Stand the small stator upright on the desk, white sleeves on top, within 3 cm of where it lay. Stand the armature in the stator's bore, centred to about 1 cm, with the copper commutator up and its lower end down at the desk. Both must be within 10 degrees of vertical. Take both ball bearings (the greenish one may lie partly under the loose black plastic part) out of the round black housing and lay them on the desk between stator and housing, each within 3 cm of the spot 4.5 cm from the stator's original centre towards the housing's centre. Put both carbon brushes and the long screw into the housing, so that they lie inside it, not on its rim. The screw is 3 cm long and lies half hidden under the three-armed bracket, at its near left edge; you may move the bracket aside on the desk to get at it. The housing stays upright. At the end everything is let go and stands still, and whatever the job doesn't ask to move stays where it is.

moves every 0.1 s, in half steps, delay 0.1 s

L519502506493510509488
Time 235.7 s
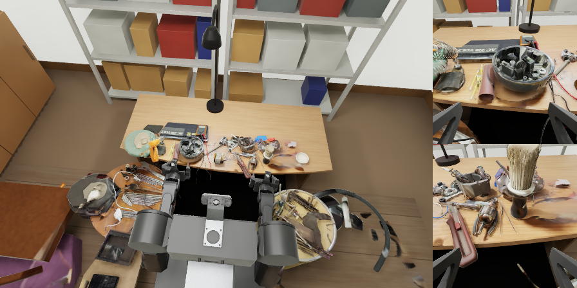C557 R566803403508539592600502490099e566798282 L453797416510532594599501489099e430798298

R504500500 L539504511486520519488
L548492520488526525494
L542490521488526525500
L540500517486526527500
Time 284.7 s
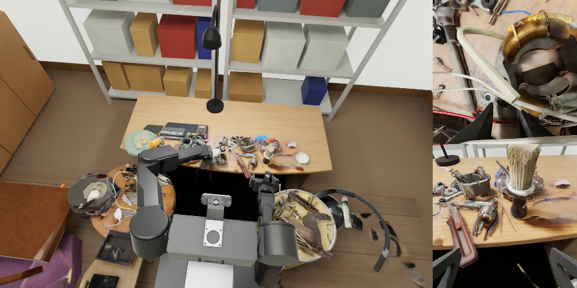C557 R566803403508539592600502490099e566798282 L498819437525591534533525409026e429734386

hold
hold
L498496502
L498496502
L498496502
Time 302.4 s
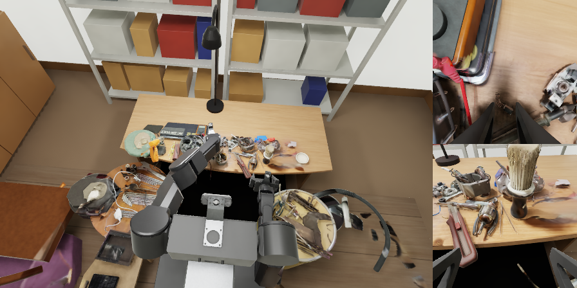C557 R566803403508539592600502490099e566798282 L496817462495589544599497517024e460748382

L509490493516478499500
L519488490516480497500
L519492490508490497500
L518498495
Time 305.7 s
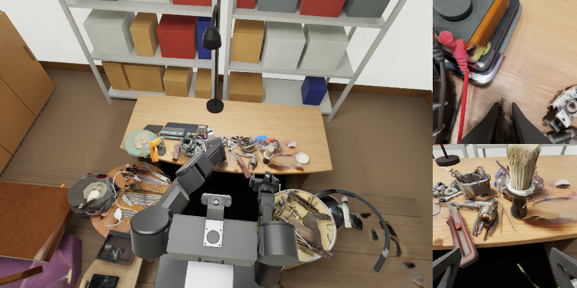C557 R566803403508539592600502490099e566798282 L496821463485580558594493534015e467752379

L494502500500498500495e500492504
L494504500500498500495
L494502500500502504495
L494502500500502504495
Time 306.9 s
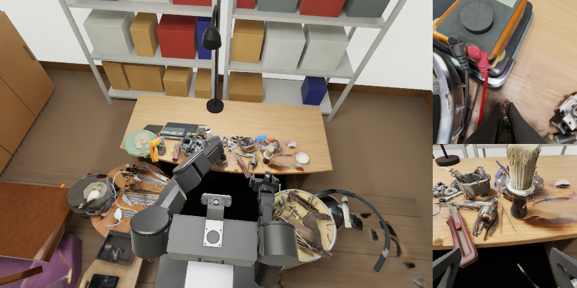C557 R566803403508539592600502490099e566798282 L493817463483582555593494537011e464751380

L517478509506506498500
L507484509506502500500
L505486508
L506488505
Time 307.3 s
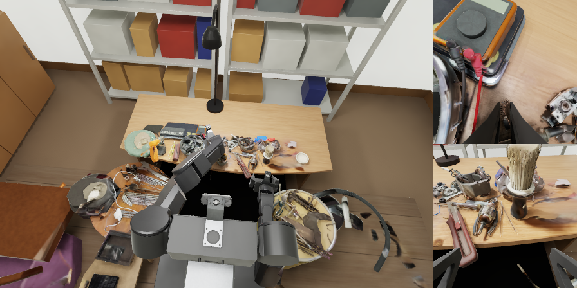C557 R566803403508539592600502490099e566798282 L495815463484581556593494536011e463751380

L506488505
L506490505
L504492504
L502496502
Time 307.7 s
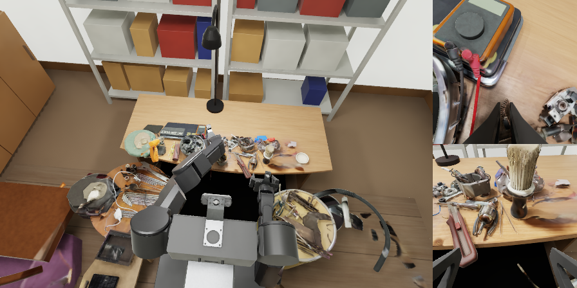C557 R566803403508539592600502490099e566798282 L495815463484581557593493535011e463751381

hold
hold
hold
L498478500
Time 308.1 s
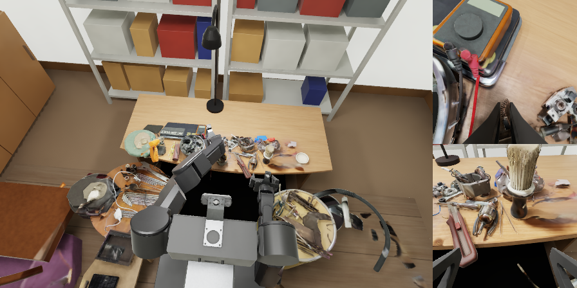C557 R566803403508539592600502490099e566798282 L496815463485581557593493535011e462751381

L498458500
L494434497506504500500
L489422487508506499500
L480440472512510501500
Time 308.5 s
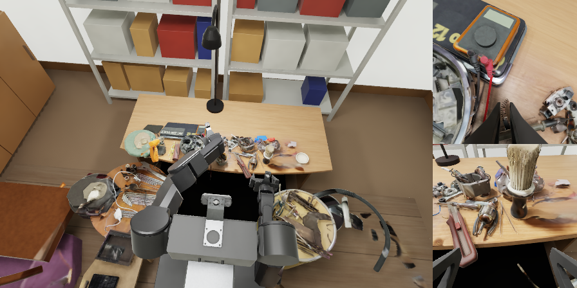C557 R566803403508539592600502490099e566798282 L492807462483581556593494537011e456751381

L470464458514512501500
L476492450508512499500
L473502446506510501500
L478492454508510501500
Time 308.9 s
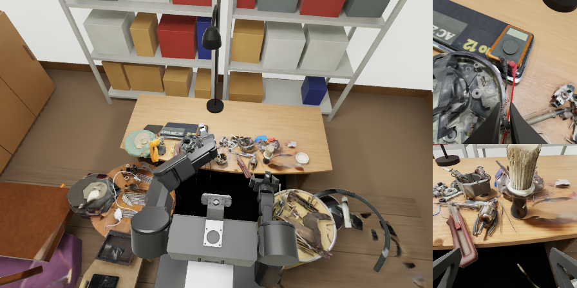C557 R566803403508539592600502490099e566798282 L483799454484575564595494532011e439755379

L482494457508510499500
L483500467506506500500
L488512477502506500500
L493518487502504502500
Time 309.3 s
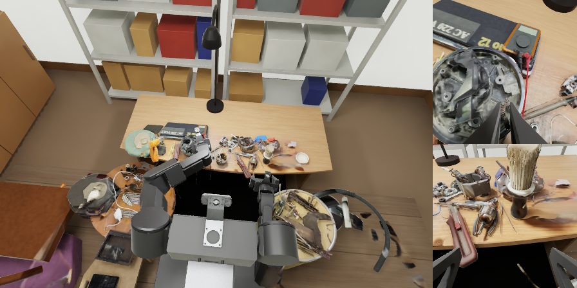C557 R566803403508539592600502490099e566798282 L479799448486573567596492528011e430758375

L489520489e494530476
L491520491500502500500e494530476
L499526492
L502520500
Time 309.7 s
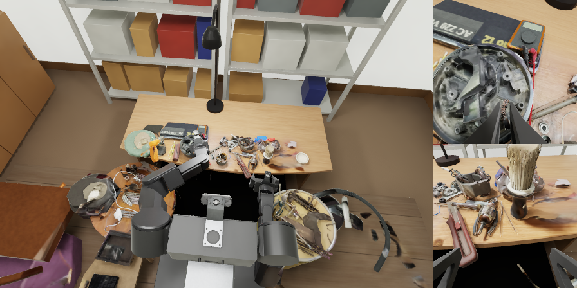C557 R566803403508539592600502490099e566798282 L477801447486571569597494525011e428761372

L498518504
L498524500
L496526498
L498522496496496498500
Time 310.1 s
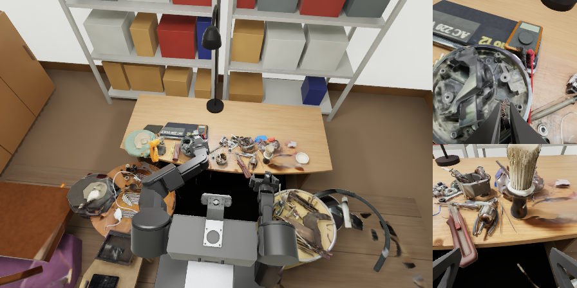C557 R566803403508539592600502490099e566798282 L477802448488570571597493524011e428763371

L502516498
L504514496496498498514
L506514498496498498510
L504514498
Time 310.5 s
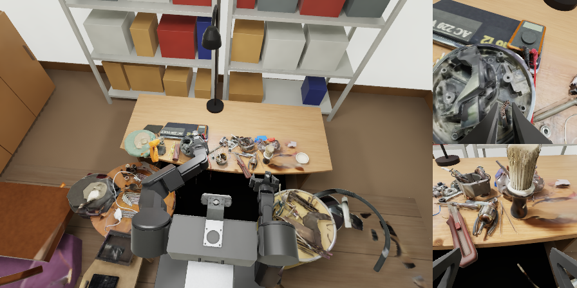C557 R566803403508539592600502490099e566798282 L477803448487570571597493525018e428763371

L504512496
L500508498
hold
hold
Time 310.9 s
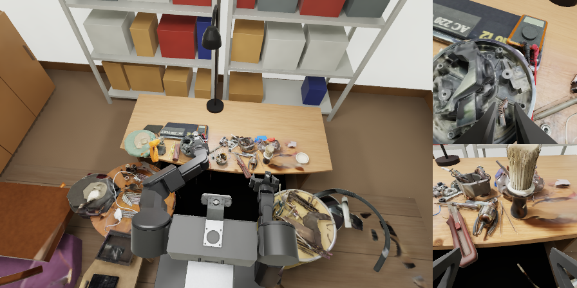C557 R566803403508539592600502490099e566798282 L477804448487571569596493525021e429764371

hold
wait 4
L502482502498504502500
L504464504498506502500
L505450512500520504500
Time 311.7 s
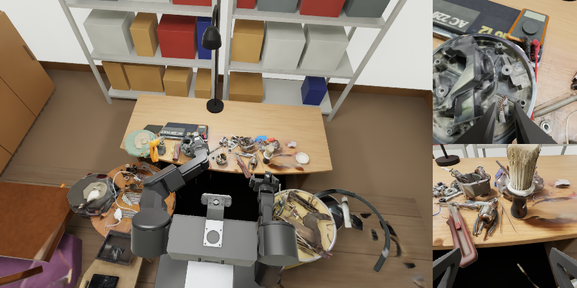C557 R566803403508539592600502490099e566798282 L478805446488573567597493525021e429763371

L503442518500532506500
L517458517499534508507
L542472517497534508507
L567486514497532506505
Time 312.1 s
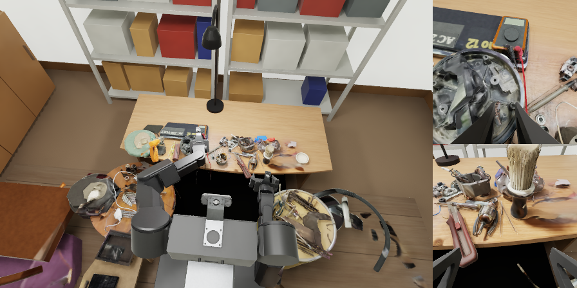C557 R566803403508539592600502490099e566798282 L481799449499576565600498505025e425756375

L572494520497528506500
L551500516497520506500
L546500518497518508500
L554502522497524508500
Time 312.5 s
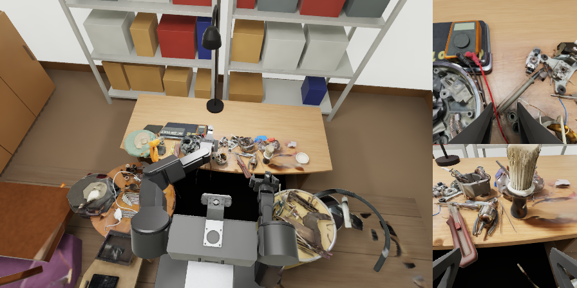C557 R566803403508539592600502490099e566798282 L496800450510578562599500484027e432752379

L552498522499520506500e541488515
L556498519497520506500e545488514
L554502524497522506500
L542498527499516506500
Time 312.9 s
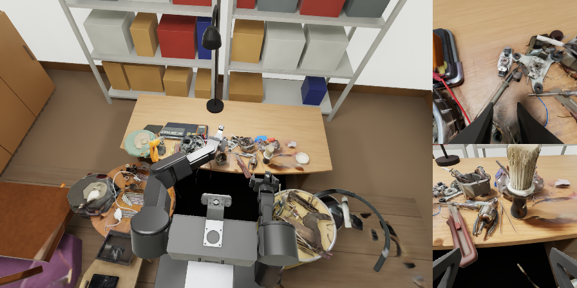C557 R566803403508539592600502490099e566798282 L511802452520581555593502464027e441749382

L538496525499516506500
L536504519497520508500
L530504520497518508500
L520508520497522508500
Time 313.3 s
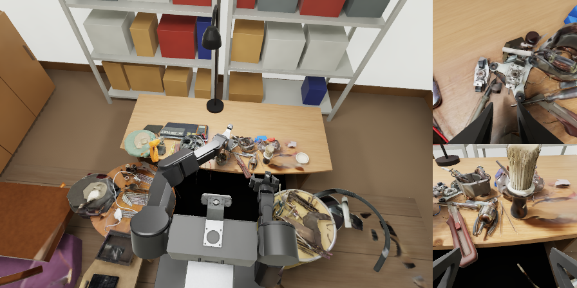C557 R566803403508539592600502490099e566798282 L519804454525584549587503451027e448746384

L506510520497522508500
L492510519499514508500
L488508519500506506500
L493504515500504504500
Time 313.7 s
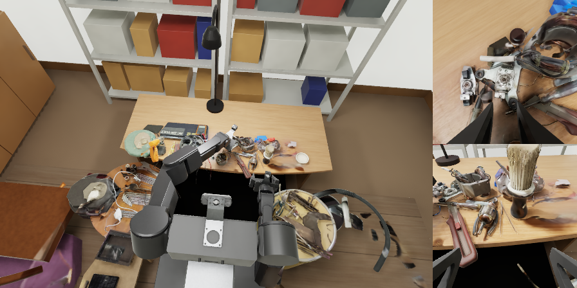C557 R566803403508539592600502490099e566798282 L522808456528586542579504439027e454743385

L499504512502504504500
L497502512502504504500
L497504510502506504500
L495500512
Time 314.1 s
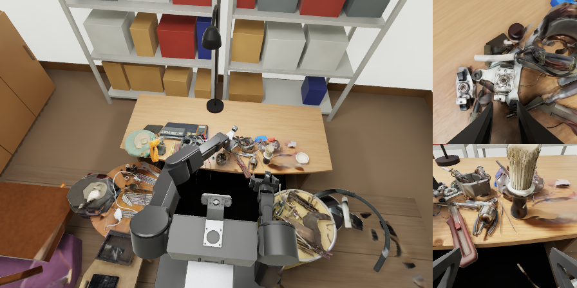C557 R566803403508539592600502490099e566798282 L523810456530587540577504436027e456742385

L493496513
L497490510
L497488510
L499488508
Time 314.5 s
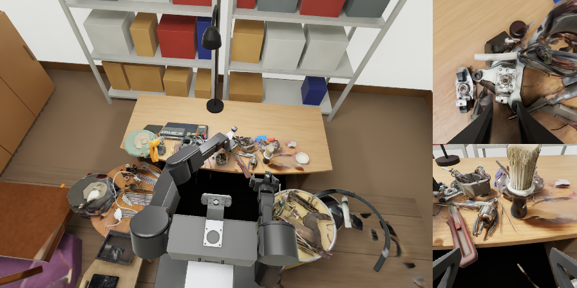C557 R566803403508539592600502490099e566798282 L522811456529587540576504436027e457742385

L499488508
L499490506
L500494504
hold
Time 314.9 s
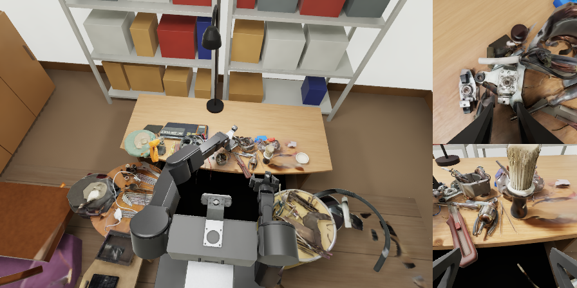C557 R566803403508539592600502490099e566798282 L522810457529586541576505435027e457741386

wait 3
L500508502
L502516504
L499520506
L497520506
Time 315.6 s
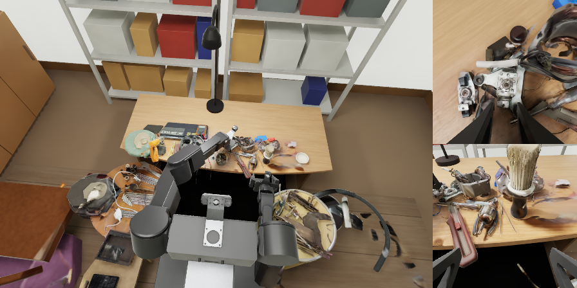C557 R566803403508539592600502490099e566798282 L524812458530586541576505435027e459741385

L492514505
L490514505
L494516504
L496516502
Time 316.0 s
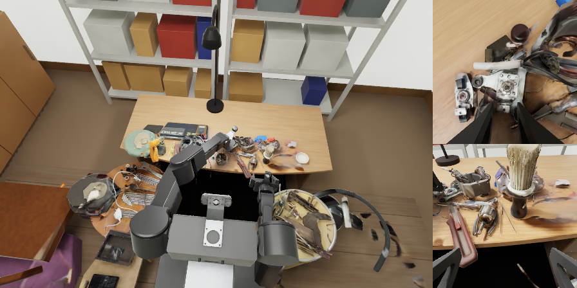C557 R566803403508539592600502490099e566798282 L523813459530586541576505435027e462741385

L496512500
L494506500
L494506500498500502473
L494506500498500502473
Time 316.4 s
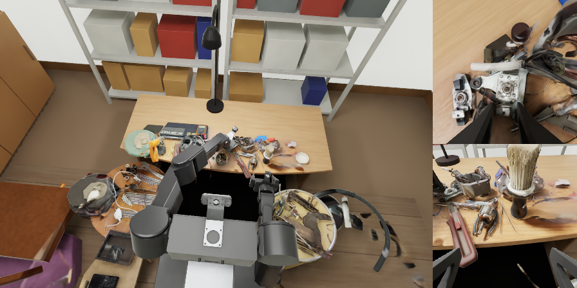C557 R566803403508539592600502490099e566798282 L523815459530586541576505435021e463741385

L494504502500498502486
L494504500500500500486
L496504498500500500486
L496504498
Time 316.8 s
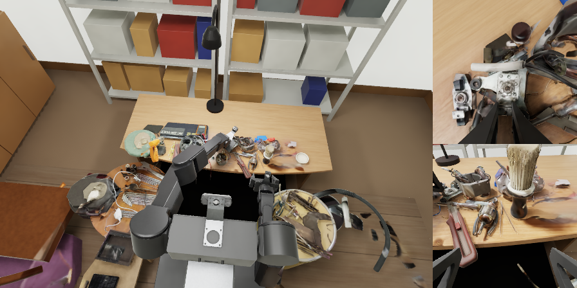C557 R566803403508539592600502490099e566798282 L523815459529586541576505435015e464741385

hold
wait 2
L498490500
L496480500
L498472500
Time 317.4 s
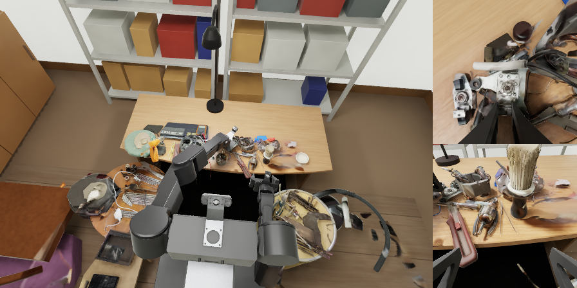C557 R566803403508539592600502490099e566798282 L522814459527587541577506436015e463741385

L506470500
L520472502
L529472506502500496490
L525482510
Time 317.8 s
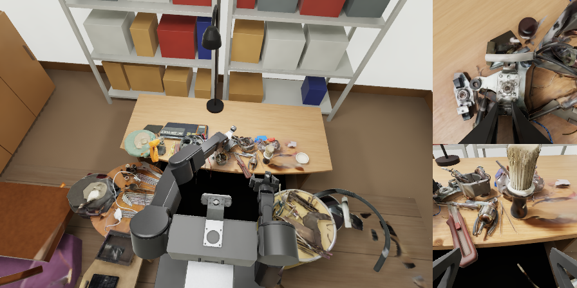C557 R566803403508539592600502490099e566798282 L520813459527587541577506436015e460741385

L533490507
L522498504
L512500505
L505504508
